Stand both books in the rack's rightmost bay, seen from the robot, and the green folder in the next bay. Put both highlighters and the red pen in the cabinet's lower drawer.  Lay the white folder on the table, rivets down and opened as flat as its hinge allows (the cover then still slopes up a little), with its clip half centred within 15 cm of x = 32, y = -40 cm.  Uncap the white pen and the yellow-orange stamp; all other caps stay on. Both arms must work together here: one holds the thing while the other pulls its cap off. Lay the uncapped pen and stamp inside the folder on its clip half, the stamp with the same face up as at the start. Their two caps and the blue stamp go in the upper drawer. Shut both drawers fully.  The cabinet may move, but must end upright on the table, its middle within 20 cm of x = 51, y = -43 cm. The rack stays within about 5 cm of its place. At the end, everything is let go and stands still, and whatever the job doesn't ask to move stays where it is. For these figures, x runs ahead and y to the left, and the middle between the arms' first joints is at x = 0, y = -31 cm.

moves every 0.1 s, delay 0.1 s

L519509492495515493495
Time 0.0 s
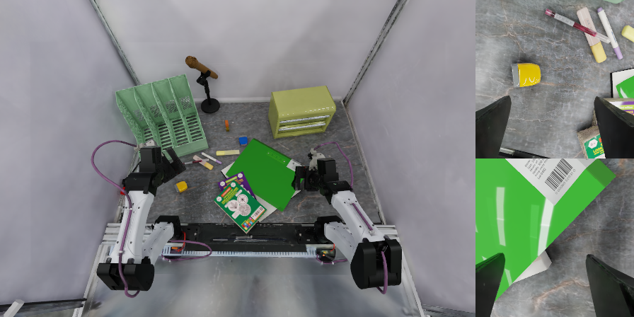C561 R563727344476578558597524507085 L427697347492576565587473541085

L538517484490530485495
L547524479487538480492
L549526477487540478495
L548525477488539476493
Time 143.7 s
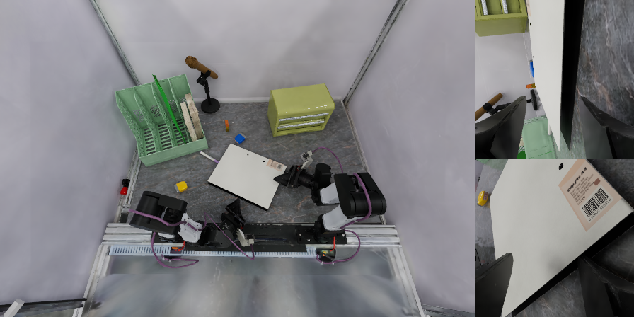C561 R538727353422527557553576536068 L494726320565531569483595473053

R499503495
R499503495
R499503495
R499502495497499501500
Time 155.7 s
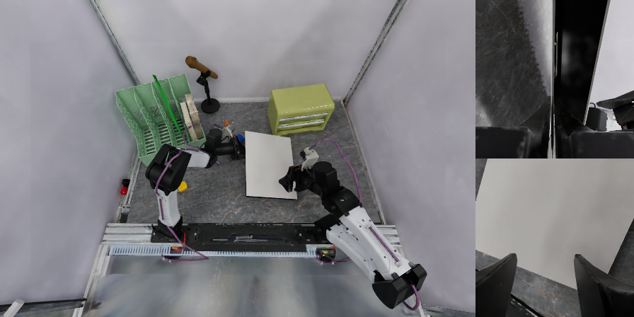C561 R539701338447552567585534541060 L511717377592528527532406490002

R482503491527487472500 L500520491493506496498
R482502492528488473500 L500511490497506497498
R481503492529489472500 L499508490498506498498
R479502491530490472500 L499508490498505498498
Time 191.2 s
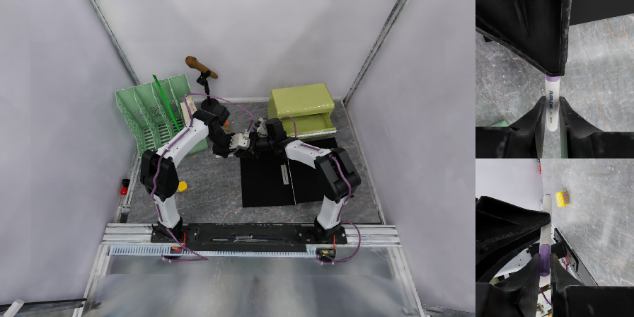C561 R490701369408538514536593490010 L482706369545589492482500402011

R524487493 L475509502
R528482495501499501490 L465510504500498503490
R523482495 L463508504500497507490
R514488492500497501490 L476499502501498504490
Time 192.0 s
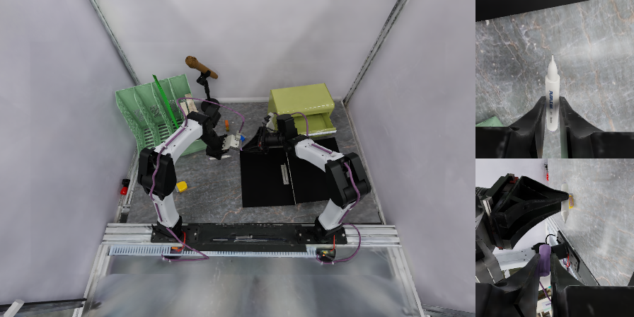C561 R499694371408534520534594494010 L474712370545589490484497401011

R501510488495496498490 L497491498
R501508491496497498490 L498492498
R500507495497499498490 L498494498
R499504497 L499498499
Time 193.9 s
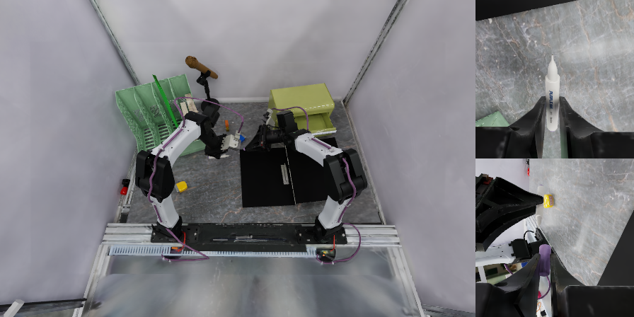C561 R504697378411541519544589512010 L473709369545589492483500402011

R569492554526510471490
R576495541520513468490
R582494534517516466490
R584492527515517465490
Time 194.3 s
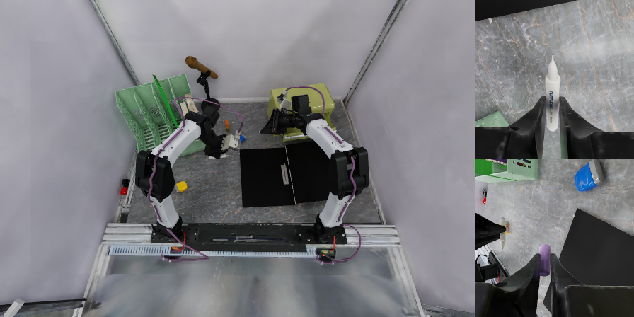C561 R522694395426554540566570527010 L473709369545589492483500402011

R583486522514517466490
R578483517512515467490 L497502502500499503490
R574481515511513468490 L493502503500497505490
R567484512508511470490 L516510495500503511490
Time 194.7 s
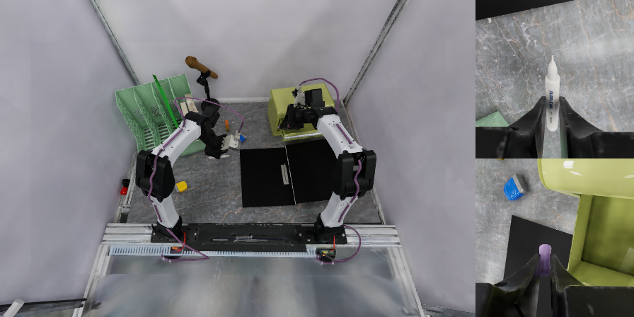C561 R544696402452568555587544521010 L473710369545589491483499402011

R562488508505509471490 L540517487500510515490
R556491505502508474490 L563524480501514518490
R552494504499506475490 L569528476502515520490
R544497504498505479490 L563527479505510520490
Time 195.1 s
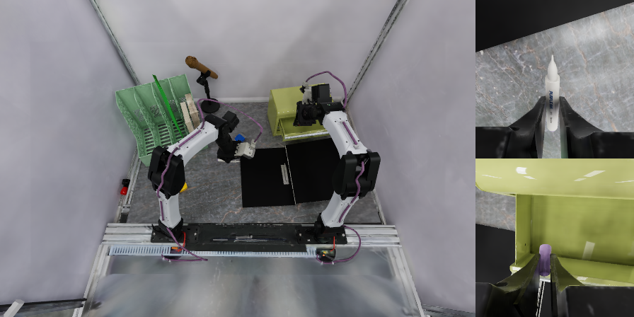C561 R559695405474575560597520516010 L487716365531594486470496405011

R539501506497505482490 L559524484508506519490
R528500507499504488490 L562523484510505515490
R520495510502503492490 L567523483511506511490
R514502513503503495490 L548515490509503506490
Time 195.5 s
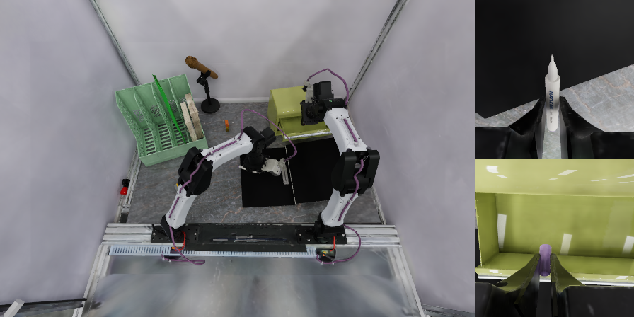C561 R567696406487580559599507513010 L510725358513599489457496410011

R510512517504502497490 L526506499507500502490
R508522521503502498490 L503506506505497501490
R507531523503502498490 L496509512504495500490
R507537520501502498490 L494518507502496501490
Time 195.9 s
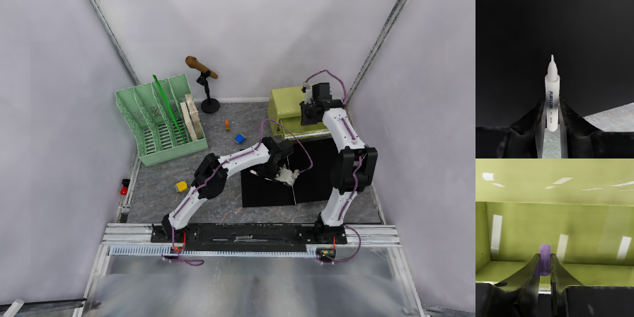C561 R568701409488580559599505513010 L520730355509599494453499412011

R507537517500502498490 L492525502501497502490
R506523514501502498490 L494520501
R507509512503502498490 L497512503
R507498510504502498490 L500505505
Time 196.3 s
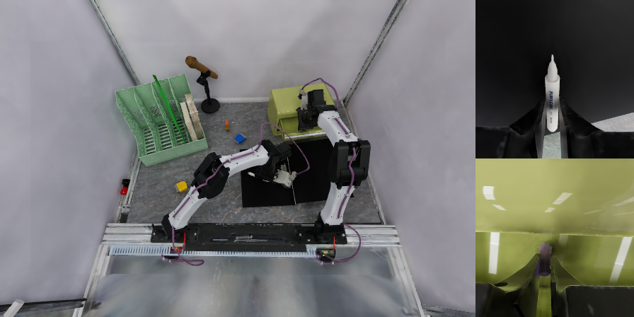C561 R568713411488582556599505513010 L518735354507600493454497411011

R508495508504502498490 L500503504
R507496506503502498490 L498504503
R507496505503502498490 L497503502
R506496505502502499490 L498501502
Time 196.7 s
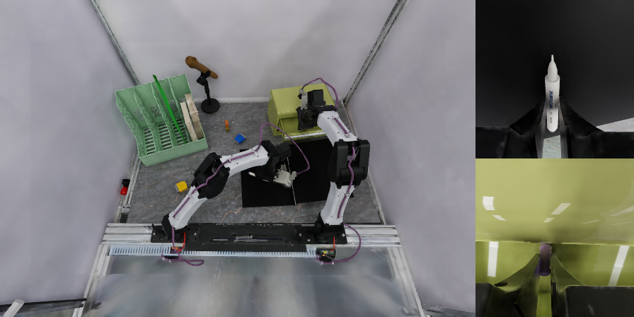C561 R568713412489581557599504513010 L519736355508600495454499411011

R505497503 L499499502
R504498502
R503498501
R501498501
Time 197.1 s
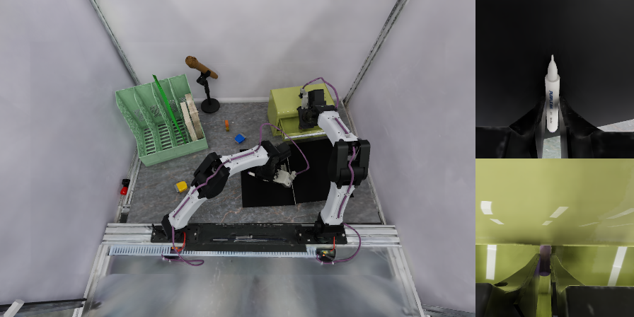C561 R569712413491581558599503511010 L518736355507600495455499411011

R500498501
R499498501
R499498501
R499498501
R499498501
R499498501
R499498501
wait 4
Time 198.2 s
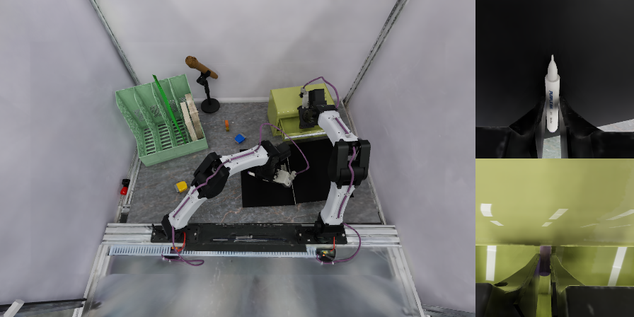C561 R570712413491580559599503511010 L518736355507600495455499410011

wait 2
L500499499500500500520
L500499499500500500520
L500499499500500500518
hold
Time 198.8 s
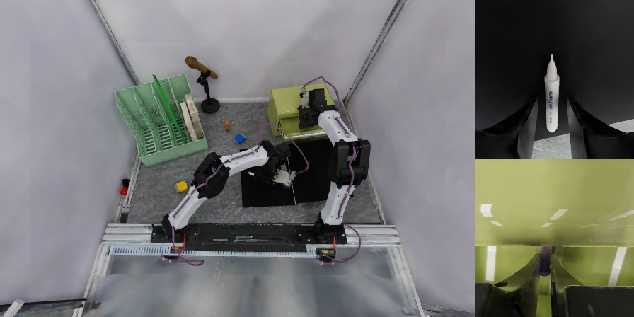C561 R570712413491580559599503511010 L518737356507600495456499410029

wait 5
L495499496498500502500
L490498492497500505500
L496482495498501501500
L505466499499501497500
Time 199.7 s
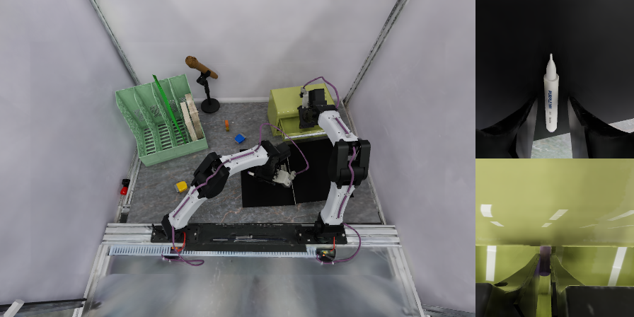C561 R570712413491580559599503511010 L517737355506600495456498410030

L494458502499499493505
L482453504498496489505
L452465500496492490510
L434477499495490491507
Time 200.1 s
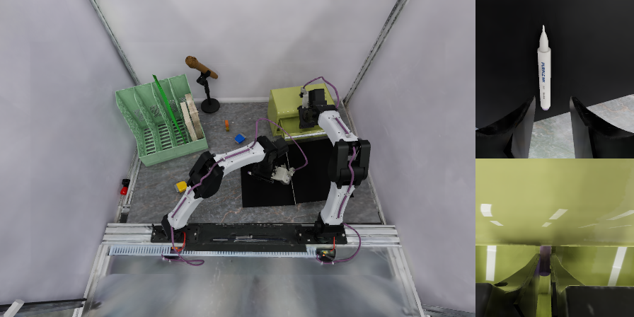C561 R570712413491580559599503511010 L513728355509599493458497409035

L427489497495488491511
L431495497497487489507
L435496498500486488511
L436496498502485487506
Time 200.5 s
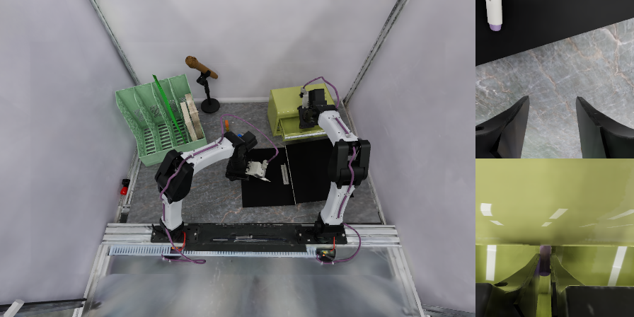C561 R570712413491581559599503511010 L485724352515598489475493404048

R501500500500500500515 L437495500504482487510
R500500500500500500515 L436496500505480487507
R500500500500500500514 L436497499505478489510
L437499498505477491506
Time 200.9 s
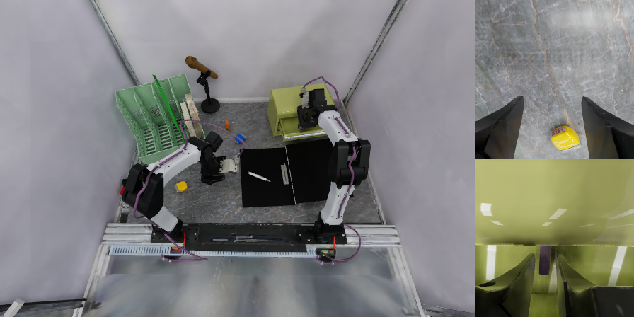C561 R570712413491581559599503511023 L460722349526596496499496400059

R501503494498500499500 L445500499505478493508
R501506489495499499500 L452501499505480493505
R502489481495499499500 L461502499504482494506
R503471475495500500500 L465503499503484494500
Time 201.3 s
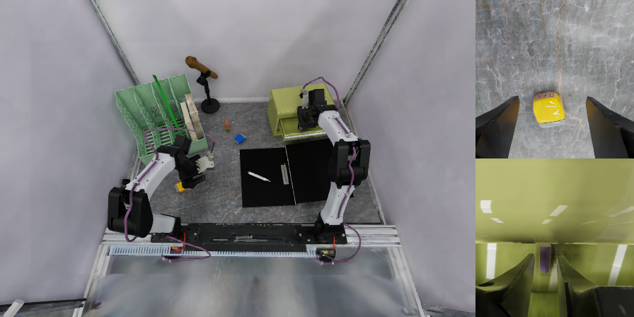C561 R570712412491582557599503511024 L440722347530595509528500404068

R503449478501500500500 L471504498502486495505
R503430483507500500500 L474505498501487495500
R503439488508500500500 L486504500501493496500
R503458491506500500500 L495502502501498496500
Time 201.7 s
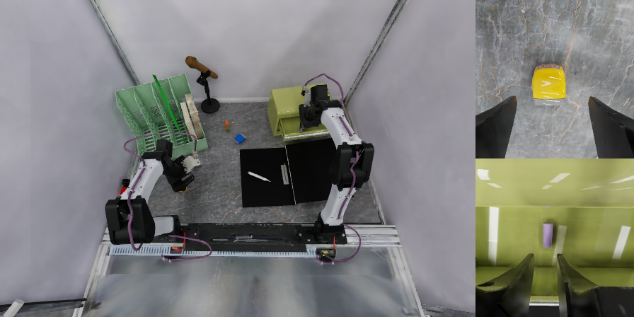C561 R570702408491582556599503511024 L429723345531594516547500412073

R503482491 L503501504501502497500
R503497491 L505501504501503497500
R503498493 L505501504501503497500
R502497495 L504501504501503498500
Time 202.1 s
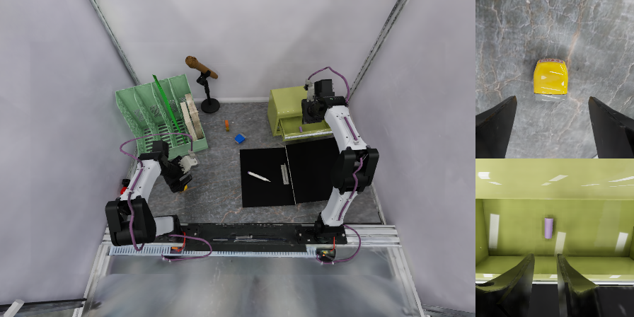C561 R570696407491581558599503511024 L428723345531593517549500413073

R502496496 L503501504501502498500
R501496496 L502501503
R500496497 L501501502
R500497497
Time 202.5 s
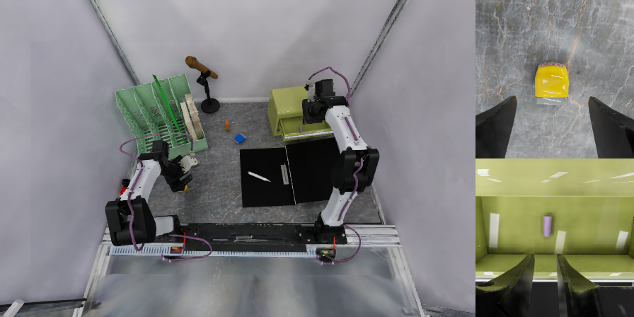C561 R571695407491581558599503511024 L428723346533593518547500412073

hold
R500502499
R500503501
R500502501
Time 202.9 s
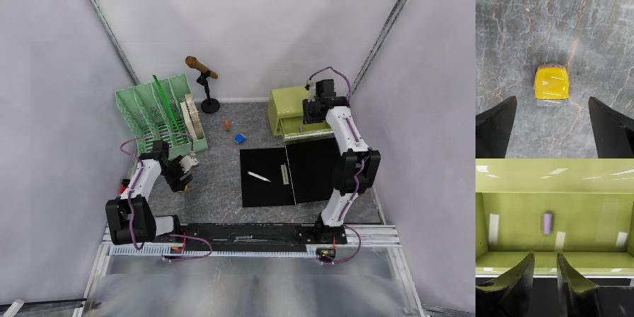C561 R571694406491580559599503511024 L429723346534593517547500412073

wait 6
L499510506502500500500
L499517510504500501500
L499523512505500501500
L500523506503500501500
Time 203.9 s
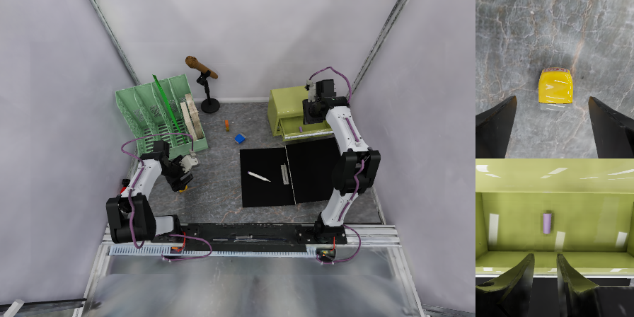C561 R571694406491580559599503511024 L428726347534592519547501412073

L499518503502499500500
L499515500501499500500
L499513497499499500500
L500512496
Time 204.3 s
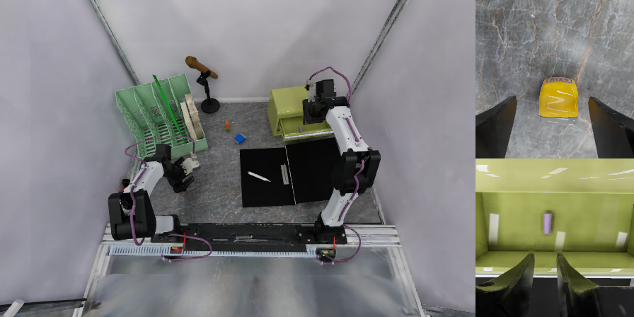C561 R571694406491580559599503511024 L428731348533592520547502412073

L500512495
L501512494498500500500
L501512494
L500509495
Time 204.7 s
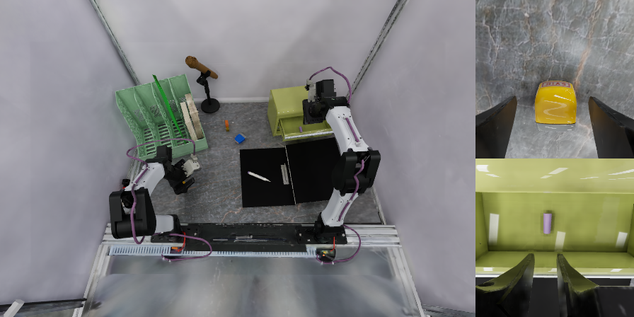C561 R571694406491580559599503511024 L428734347534592519547501412073

L500506496
L500504497
L500504497
L500504496498499500460
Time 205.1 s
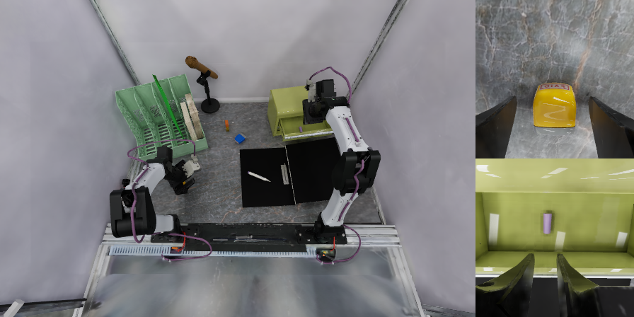C561 R571694406491580559599503511024 L429735347534592519547501412073

L500504496498499500460
L500503496498500500460
L500502497499500500460
L500502497499500500460
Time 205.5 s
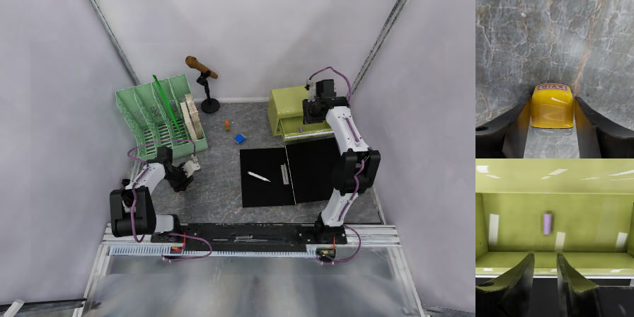C561 R571694406491580559599503511024 L429735347534592519547501412042

L500502497499500500460
L500502497
L500502497
L500502497
L500502497
L500502497
L500502497
L500502497
L500502497
L500502497
L500502497
L500502497
L500502497
L500502497
R480490493504496495500 L501503488495500500490
R461481487507492490500 L502503480491499500490
R443478475512483485508 L501487483491493500490
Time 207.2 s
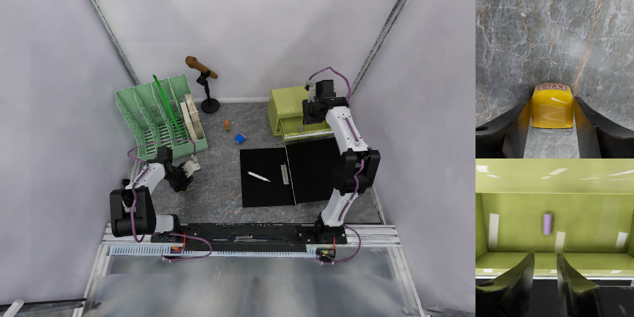C561 R570696406491581558599502512024 L429735347534592519547501412042

R431470466518475482508 L499469487491485500490
R438470460524472480509 L510455495490475500490
R448474461527472479500 L520442512494468502490
R455481464529473479506 L534448522495463504490
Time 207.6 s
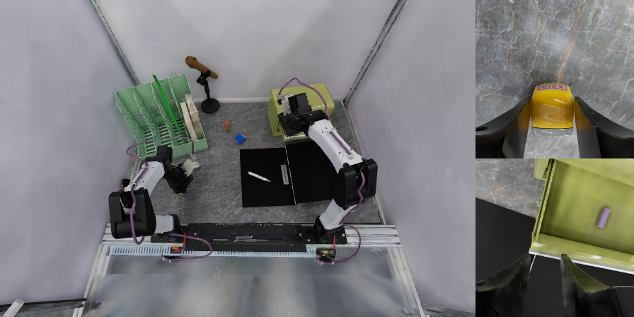C561 R547695392486577562591485539033 L430730344532594514557492418042

R457486466530474479500 L540459518493458504490
R457486468532475480506 L540471512490453505490
R457483469534476481500 L538477511490450506490
R454482470535478481506 L538476514493450507490
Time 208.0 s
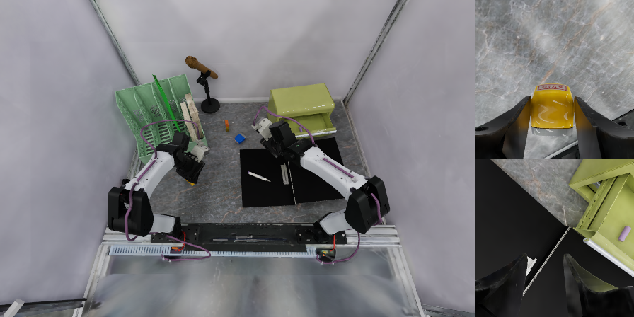C561 R532699377478567571568458560040 L444720348524596515579489440042

R453481470535480482500 L538475517495451507490
R452482471534483482506 L536475518497453507490
R454482471533486483500 L534476517499455507490
R456482474532489484505 L531477515500459507490
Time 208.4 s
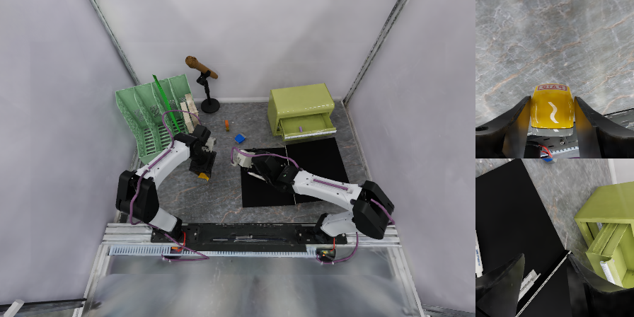C561 R515701363467552579537430561046 L458716352513598514597491476042

R458487474530492484500 L529478513501462507490
R463489475527494485500 L526479513501465507490
R465488475526496487500 L524480513502467507490
R468486476524498489505 L522481512502470506490
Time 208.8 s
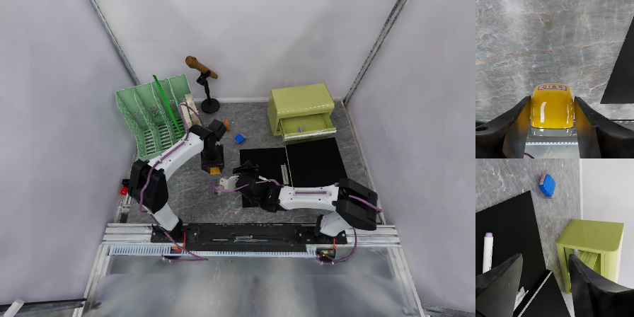C561 R499703353461539584512412546049 L469712355503599513600496508042

R470487477523499490505 L520481511503472506490
R472491476519499491505 L519482511504477504490
R471492476517498493500 L519483513504481504490
R479487484512500498500 L511485511505487503490
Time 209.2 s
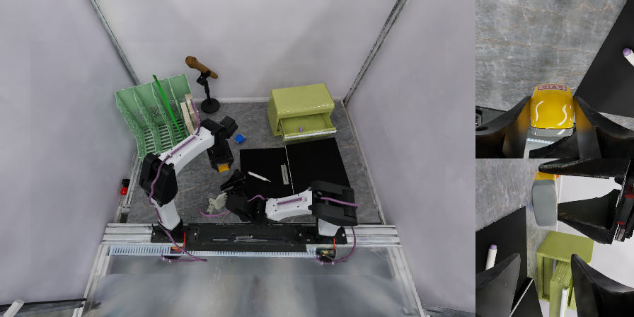C561 R489706345459530586494405530054 L478710357497599512595500530042

R487482492508502502500 L504487509505491503490
R496478499505504505500 L497488506505495503490
R498478501504504506500 L496488506505497503490
R498481500503504505500 L497488506505498503490
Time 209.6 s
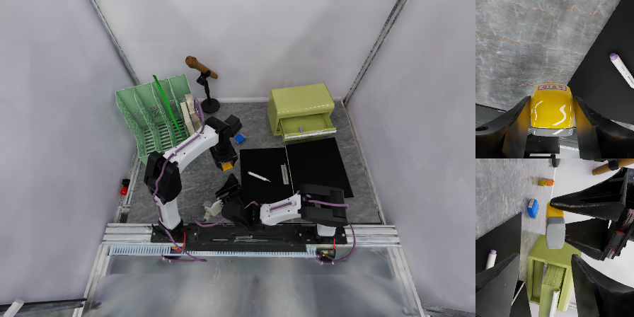C561 R485707342458526587489403524055 L481710358496599511593500537042

R498483500503504505500 L497488507505498503490
R498485499502503505500 L498489506505499502490
R499491499501502503500 L499492505503499501490
R500496498 L499496502
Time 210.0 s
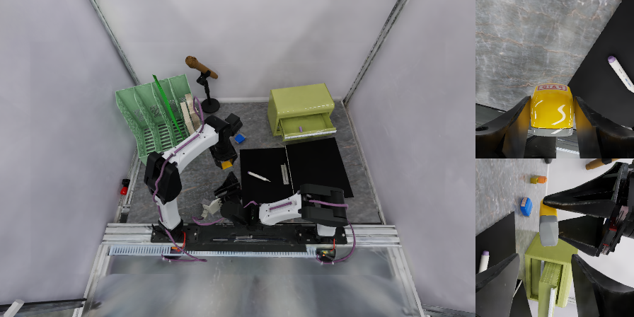C561 R485703342460522589493403521055 L480708359493599514592501539042

R500497499 L500497501
hold
hold
hold
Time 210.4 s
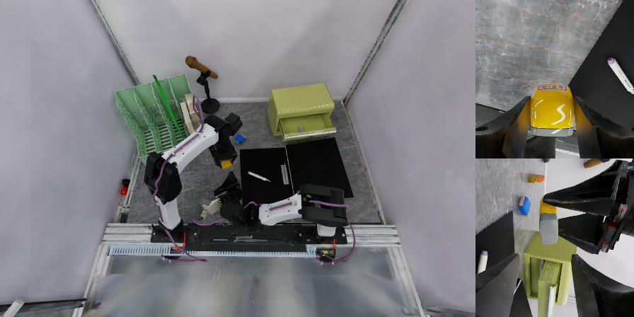C561 R485702342460521589494402521055 L480707359492599515592501539042

hold
R495503508498497499500
R489506516496495498500
R486507525495496498500
R487508531495498498500
